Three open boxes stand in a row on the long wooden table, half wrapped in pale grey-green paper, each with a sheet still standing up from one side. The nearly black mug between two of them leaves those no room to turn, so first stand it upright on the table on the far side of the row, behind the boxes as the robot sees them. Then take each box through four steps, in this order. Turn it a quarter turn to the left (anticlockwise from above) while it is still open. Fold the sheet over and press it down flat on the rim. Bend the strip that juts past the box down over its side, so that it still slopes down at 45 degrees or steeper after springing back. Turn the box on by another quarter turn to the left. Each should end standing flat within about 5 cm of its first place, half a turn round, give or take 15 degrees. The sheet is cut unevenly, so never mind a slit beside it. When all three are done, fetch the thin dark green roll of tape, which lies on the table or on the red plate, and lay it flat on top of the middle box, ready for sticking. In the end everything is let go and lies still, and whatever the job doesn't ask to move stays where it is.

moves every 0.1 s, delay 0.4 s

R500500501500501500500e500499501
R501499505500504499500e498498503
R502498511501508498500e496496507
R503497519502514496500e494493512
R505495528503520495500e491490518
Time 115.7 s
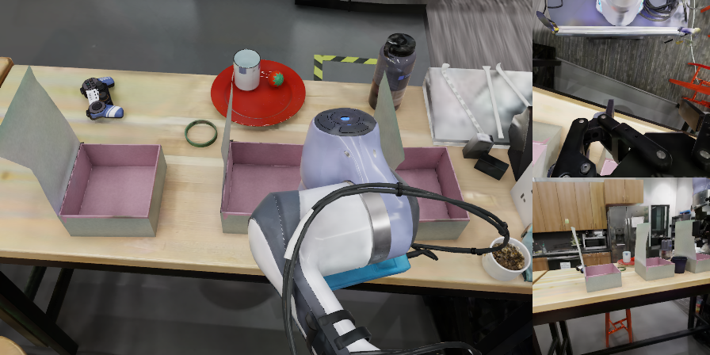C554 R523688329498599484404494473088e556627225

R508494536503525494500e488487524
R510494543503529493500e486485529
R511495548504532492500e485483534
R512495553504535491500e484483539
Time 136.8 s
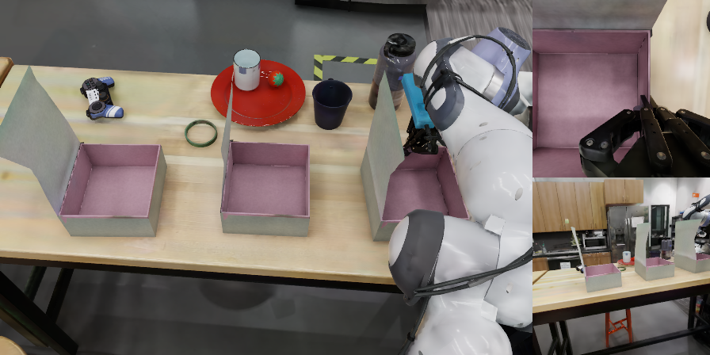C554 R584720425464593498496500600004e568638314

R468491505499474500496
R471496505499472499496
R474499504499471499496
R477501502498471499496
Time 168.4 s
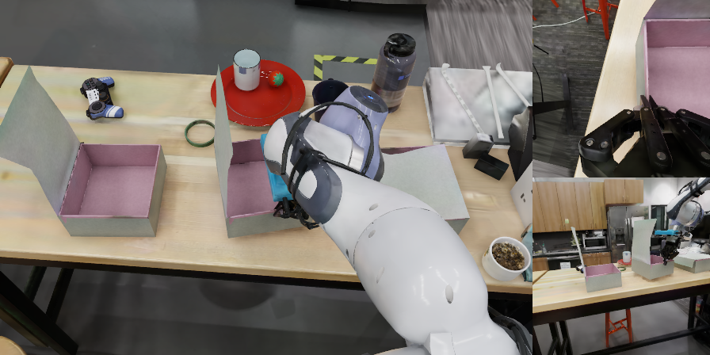C554 R509716382461592493480499598004e543617273

R519499527498468499496
R519499528498468499496
R519499529498468499496
R518499529498468499496
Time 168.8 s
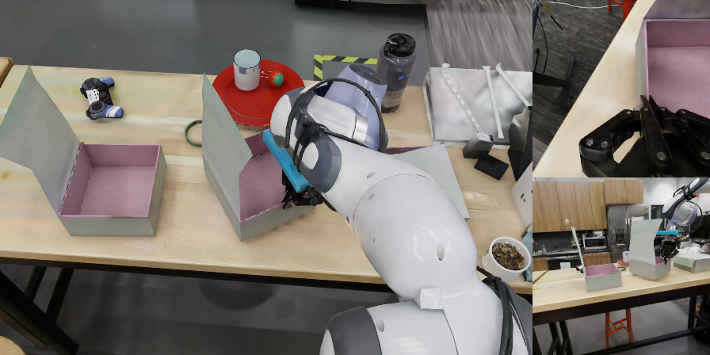C554 R514716387465592483453499588004e542619284

R517500530498469499496
R516500530498469499496
R514500531498468499496
R512500531498468499496
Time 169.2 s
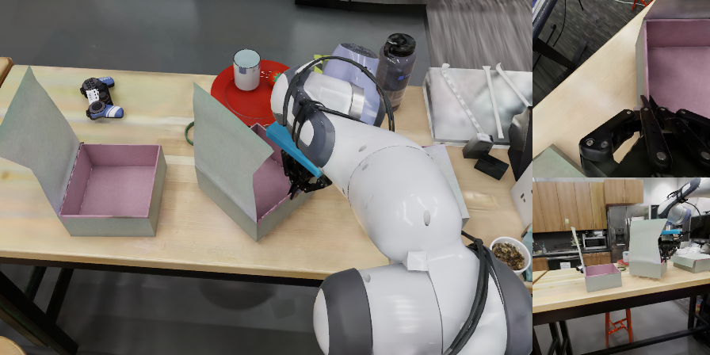C554 R517716393471592473430499571004e542622295

R510500531498468499496
R509500529498470499496
R508500523498477499496
R507501520498479498496
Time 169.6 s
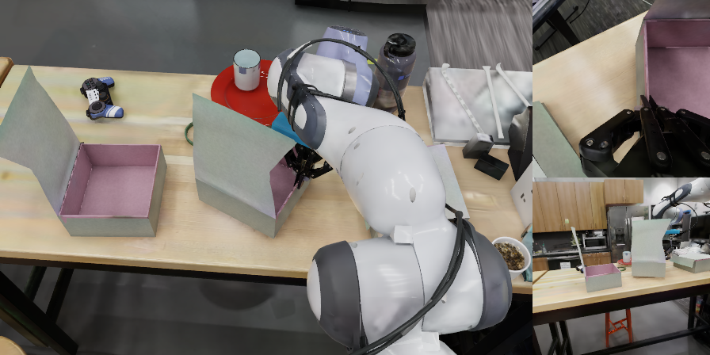C554 R521716400480592467413498549004e541628306

R506501517498481498496
R506501515498482498496
R505501514498483498496
R505501511498487498496
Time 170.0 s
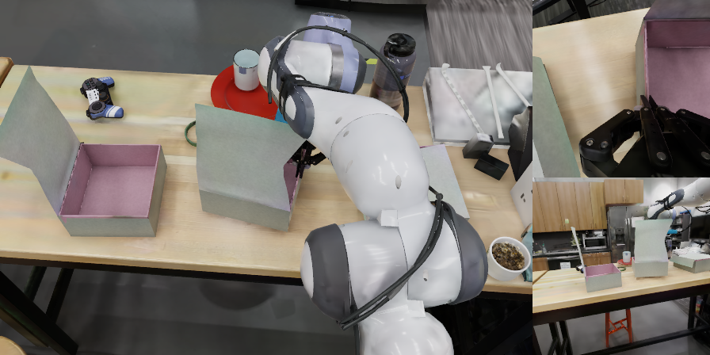C554 R522717407488592463403498526004e540634315

R505504508498490498496
R505506505498493498496
R506507502498494497496
R506505501499495497496
